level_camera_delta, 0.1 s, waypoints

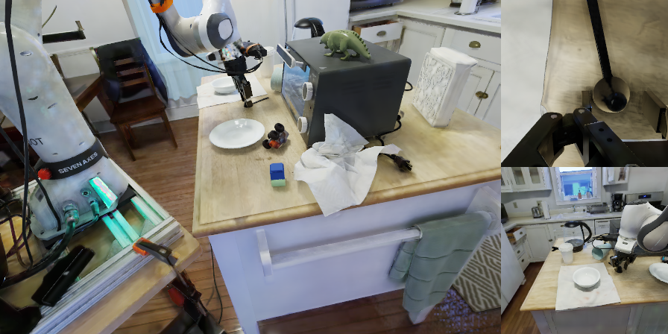R -58 372 892, 15 99 6, 37 0 -93, 53. Camera 392, -7 61 79, 99 12 0

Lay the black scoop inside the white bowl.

R502499503500501499501
